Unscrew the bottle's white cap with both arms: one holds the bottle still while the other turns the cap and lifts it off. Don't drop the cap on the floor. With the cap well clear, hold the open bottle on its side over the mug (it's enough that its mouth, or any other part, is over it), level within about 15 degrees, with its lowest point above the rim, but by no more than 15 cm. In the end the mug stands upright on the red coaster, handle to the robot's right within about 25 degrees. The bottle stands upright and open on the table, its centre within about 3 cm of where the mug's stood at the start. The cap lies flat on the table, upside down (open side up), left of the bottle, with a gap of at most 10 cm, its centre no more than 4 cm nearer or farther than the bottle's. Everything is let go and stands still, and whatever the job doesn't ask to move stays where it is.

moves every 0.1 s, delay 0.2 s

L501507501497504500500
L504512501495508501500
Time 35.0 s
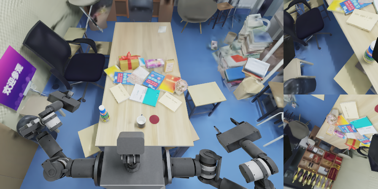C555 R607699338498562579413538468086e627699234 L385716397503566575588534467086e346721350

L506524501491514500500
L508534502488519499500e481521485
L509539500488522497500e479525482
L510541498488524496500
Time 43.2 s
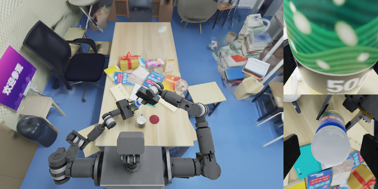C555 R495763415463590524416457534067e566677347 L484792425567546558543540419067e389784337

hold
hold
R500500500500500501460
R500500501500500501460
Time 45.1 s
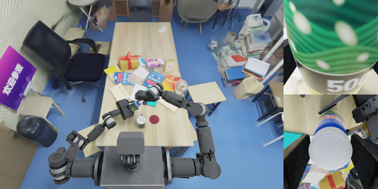C555 R495763416463590524408469475041e569679350 L484792425567546558544539419067e389784337

R501501500517458489490
R500500500517458488490e500501501
R500500500517458488490e497499499
R500500499517458489490
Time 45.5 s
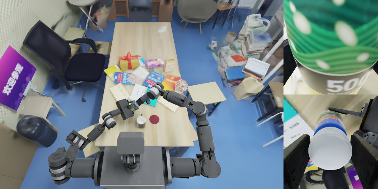C555 R495763416463590523450502414041e572682353 L484793425567546558543539419067e388784337

R500500500516459489490
R505490498512471492490
R508481495507483495490e502483489
R507483496503491498490e497482486
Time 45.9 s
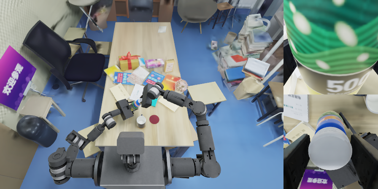C555 R496762415464590523497524403041e573682352 L484793425566547558543540419067e388784337

R504487496
R503493499
hold
hold
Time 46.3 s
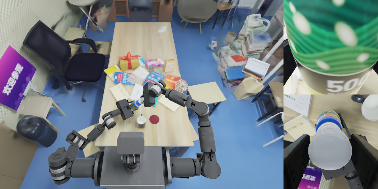C555 R498756413463590523506527404041e574677349 L484793425566547558543540419067e388784337

hold
R508499495
R515498491
R529499484500500498490
R541500478e529477478
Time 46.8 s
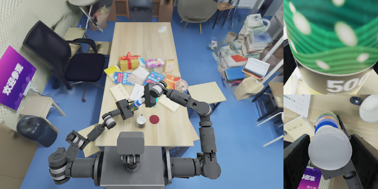C555 R501756411463590523506527404041e578675347 L484793425566547558543540419067e388784337

R548505474498500497490e532479477 L500495499503501503490
R552510471497500496490 L500490498507502506490
R550517474497499494490 L500485496513505513490
R547524475496499493490 L499483494518507519490
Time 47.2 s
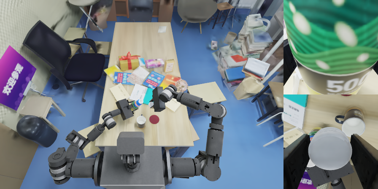C555 R521758400468593520508523403041e590668340 L484790424566546560541545420067e388783339

R544532477495499492490 L497485495521508522490
R540538478494499490490 L496488495523508523490
R534543481494499490490 L495492496523508523490
R529548483494499490490 L493495497523509524490
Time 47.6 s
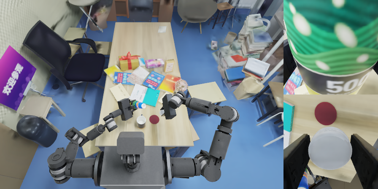C555 R540772390480597513512515402041e597668338 L484783422559546567512576436067e386779343

R525553486494499491490 L491498499522509523490
R520555488495498491490 L490500500521508522490e493505495
R515557491496499492490 L491501501515505516490e499511490
R512559493496499494490 L493502501509503509490
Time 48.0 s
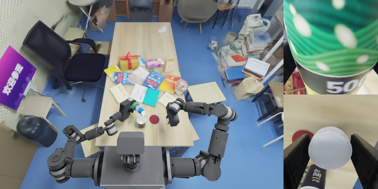C555 R552797383495600503515504401041e591675346 L479782422552541575472591470067e381777345

R506552494497499497490 L497501500505502505490
R502544497
R500530499 Le508511490
R500518500 Le510513488
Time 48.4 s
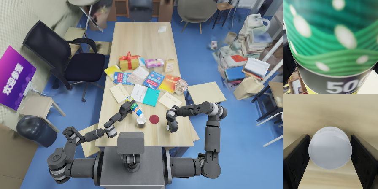C555 R554818381499600500516500401041e584685354 L478782421551539576465591476067e381779342

R500512500
R500509499
R500505500
hold
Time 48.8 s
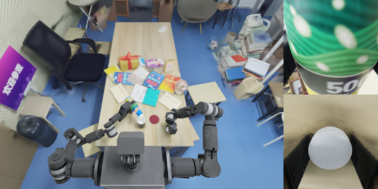C555 R554823381499600500516500401041e581689356 L478782421551540576465591476067e383781341

hold
hold
hold
hold
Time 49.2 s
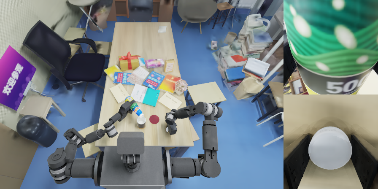C555 R554823381499600500516500401041e581689356 L478782421551540576465591476067e383781341

hold
R500500500500500499516
R500500500500500499516
R500500500500500500511
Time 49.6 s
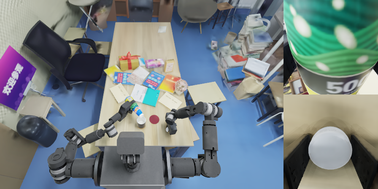C555 R554823381500600500516500401046e581689356 L478782421551540576465591476067e383781341

hold
hold
hold
L500500496496499496490
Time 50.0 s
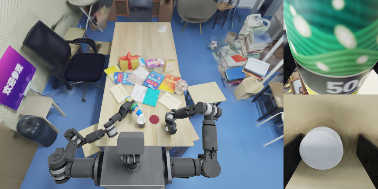C555 R554823381500600500516500401058e581689356 L478782421551540576465591476067e383781340

L499499492493498492490
R499489500 L497499486487497486490
R499479500500498500500 L496500481481496481490
R492465503500492500500 L494500480479495479490
R485454504500488499500 L492502479477495477490
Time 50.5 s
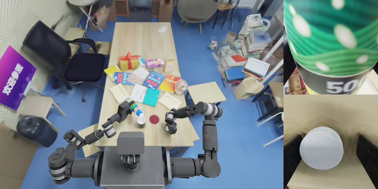C555 R553817382500600500520500402058e582685354 L477781415557543570489588454067e382785336

R475453506501481499500 L489504480477494476490
R470456507502476499500 L488506481477494476490
R466462507502473499500 L487510482477495477490
R462467508502470499500 L485512484477495477490
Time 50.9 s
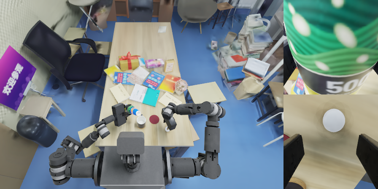C555 R545800383501600501544501410058e583680351 L473782407566544561520568430067e380789328

R460473508501468499500 L484515485478495477490
R460478508501467499500 L484519485478495478490
R458484507502466499500 L484520487479495480490
R458488508502466498500 L485521487481496481490
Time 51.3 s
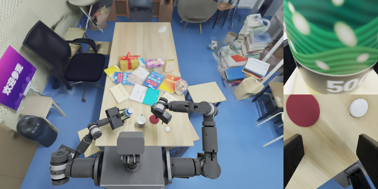C555 R528787387501600505581502442058e577680351 L467788400576538552543530415067e374794315

R458495507501467498500 L489518490487497486490
R460500508501468499500 L493513495492498492490
R471504505501476499500e475509500 L497507497496499496490
R481506502501485499500e480504497
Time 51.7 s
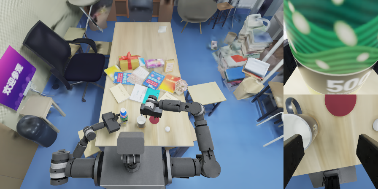C555 R510784391500600508600501491058e567685353 L462796396581532549551501414067e370796304

R490504500500493500500
R497501500
hold
hold
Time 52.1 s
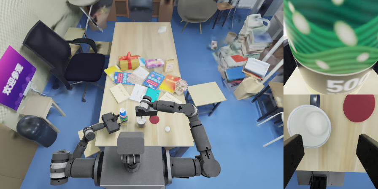C555 R505786391499600508600500504058e561688354 L462796396581531549552500414067e370797303

hold
R500508501500501500500
R500516502
R500527503500502499500
R499536505
R499532503500501500500
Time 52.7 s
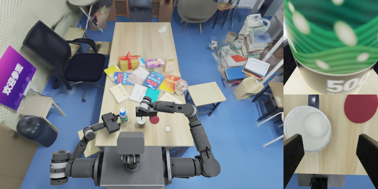C555 R505794393500600509600500502058e560692355 L462796396581531549552500414067e370797303

R500524502
R500517501
R500513501
R500507501
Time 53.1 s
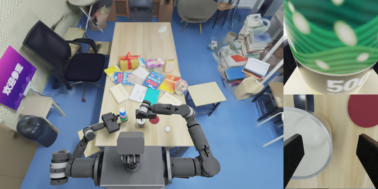C555 R505803393500600509600500501058e558697357 L462796396581531549552500414067e370797303

R500502500
hold
hold
R500500500500500500460
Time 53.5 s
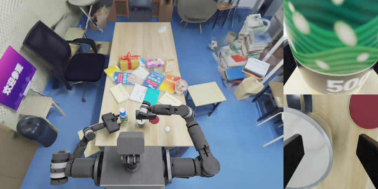C555 R505805394500600509600500501058e557699357 L462796396581531549552500414067e370797303

R500500500500500500460
R500500500500500500466
R500500500500500500478
hold
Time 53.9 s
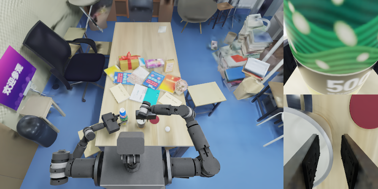C555 R505805394500600509600500501006e557699357 L462796396581531549552500414067e370797303

R500500500500500500495
R500500500500500500495
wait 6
R502495500500503500495
R504490500500506500495
R509487499500514500495
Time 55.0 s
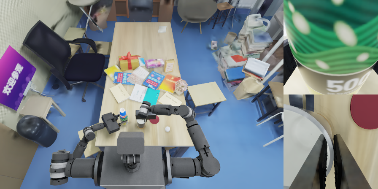C555 R505805394500600509600500499006e558698357 L462796396581531549552500414067e370797303

R512484499500521500495
R515486500500527500495
R517488500500532500495
R517491500500534500495
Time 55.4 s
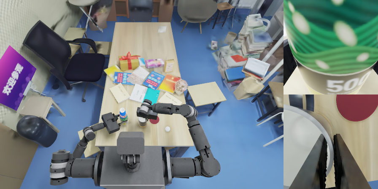C555 R510799394502600508595500468006e559693355 L462796396581531549552500414067e370797303

R516494501500534500495e506496500
R515497502500534500495e505499501
R514498503500534500495
R512499504500535500495
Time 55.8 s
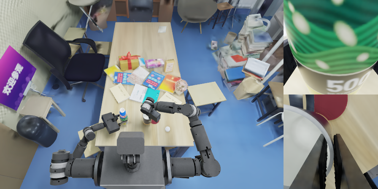C555 R517796394507600505560500420006e560690354 L462796396581531549552500414067e370797303

R512501505500535500495
R511504506500533500495
R509505506500530500495
R507506505499521500495
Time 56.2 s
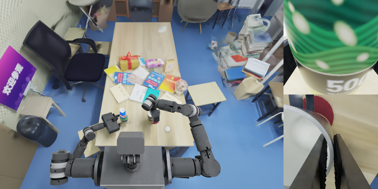C555 R522796396508600501517500402006e560691354 L462796396581531549552500414067e370797303

R505507504499514500495e504510506
R501504501500507500495e505506504
hold
hold
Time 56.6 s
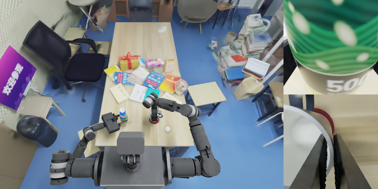C555 R524799398509600498493499400006e560693356 L462796396581531549552500414067e370797303

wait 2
R501505500500499500495
R501510501500497500495
R500511501
R500510500
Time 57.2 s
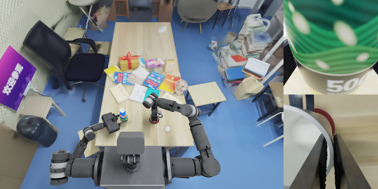C555 R524800398509600499495499400006e560694356 L462796396581531549552500414067e370797303

R500508499
R500507500500499500495
R500504500
Re504502502
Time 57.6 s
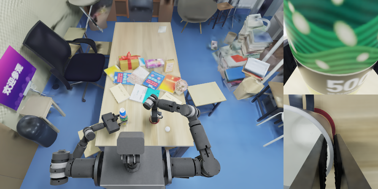C555 R525804398509600499496499400006e560696357 L462796396581531549552500414067e370797303

Re504503503
hold
hold
hold
